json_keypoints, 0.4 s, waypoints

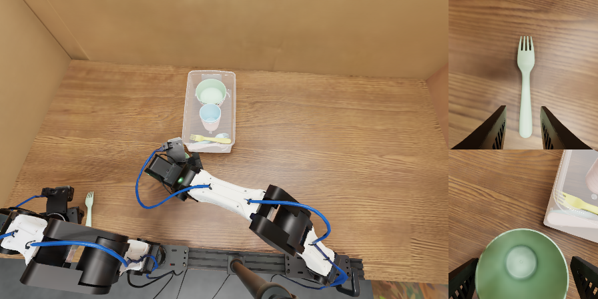R 296 206 81, 59 21 -78, 35 -93 2, 89. L 101 503 79, 33 7 -94, 19 -98 0, 32. Camera 29 50 862, 38 1 -92, 6 -100 1
{"right": {"points": [224.6, 180.8, 174.2, 276.4, 257.3, 80.2, 315.1, 155.3, 81.8]}, "left": {"points": [61.1, 494.8, 192.2, 106.1, 477.5, 79.2, 96.1, 528.8, 79.5]}}

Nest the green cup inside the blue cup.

{"right": {"points": [226.1, 182.3, 171.2, 285.2, 241.1, 78.2, 309.7, 176.3, 78.6]}, "left": {"points": [61.2, 494.6, 192.1, 106.2, 477.3, 79.1, 96.0, 529.0, 79.4]}}
